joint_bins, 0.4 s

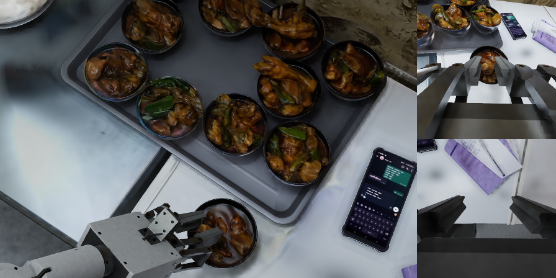R joints 131 -51 -82 -100 52 139 28, 406 -474 178, 3 1 -100, 0 -100 -1, 74. L joints 36 97 -4 -95 -8 91 -103, 406 -43 99, 62 -30 -73, -25 -95 18, 24. Camera 236 -162 1043, 29 19 -94, 55 -84 0

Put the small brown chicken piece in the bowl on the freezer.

128 128 128 128 128 128 128 255 128 128 129 129 128 127 127 70
